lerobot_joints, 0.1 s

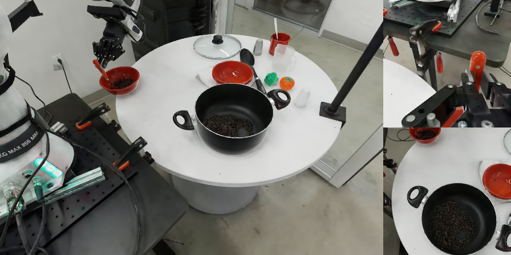R joints 44 53 -13 -91 14 76 0, 306 246 154, -83 -38 -41, -42 91 -1, 15. Camera 63 -464 579, 45 47 -76, 69 -72 -4
{"j1.pos": 43.7, "j2.pos": 52.5, "j3.pos": -12.5, "j4.pos": -91.3, "j5.pos": 14.3, "j6.pos": 76.5, "j7.pos": 0.2, "grip.pos": 18}

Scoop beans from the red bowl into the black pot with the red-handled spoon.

{"j1.pos": 47.3, "j2.pos": 40.9, "j3.pos": -13.9, "j4.pos": -110.4, "j5.pos": 14.4, "j6.pos": 96.7, "j7.pos": -1.1, "grip.pos": 0}
